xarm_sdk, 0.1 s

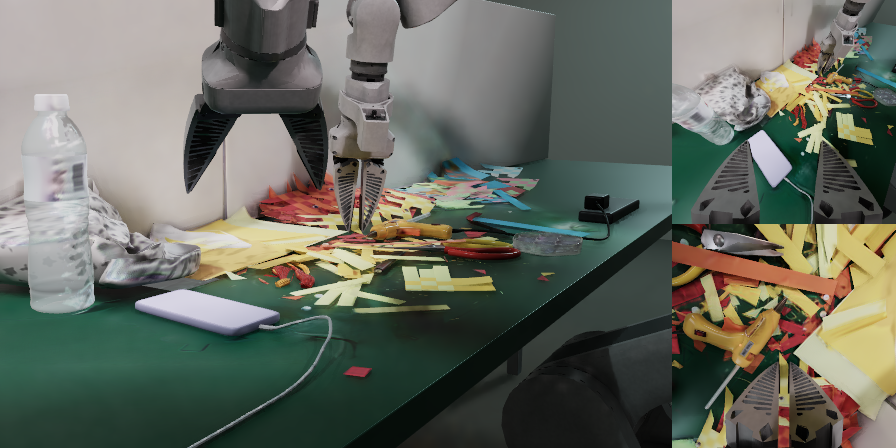R 629 -20 17, 17 -12 -98, 73 68 4, 15. L 464 433 147, 45 -46 -76, -71 -70 0, 119. Camera -28 1022 239, 55 -82 -18, -83 -55 0
right.set_servo_cartesian([629.2, -20.1, 17.2, 177.5, 11.6, 132.3])
right.set_gripper_position(107)
left.set_servo_cartesian([463.8, 433.3, 146.9, -179.9, -40.1, -45.3])
left.set_gripper_position(840)

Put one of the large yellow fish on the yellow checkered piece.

right.set_servo_cartesian([628.3, -21.9, 18.3, 177.6, 11.6, 132.5])
right.set_gripper_position(0)
left.set_servo_cartesian([463.7, 433.3, 146.8, -180.0, -40.1, -45.3])
